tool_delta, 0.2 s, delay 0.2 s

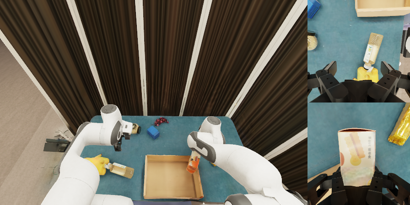R 309 923 419, -2 100 -2, 89 1 -46, 43. L -202 804 401, 0 100 -1, -4 -1 -100, 85. Camera 1120, 0 73 68, 100 0 0

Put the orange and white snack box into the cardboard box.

R425487500499503472460
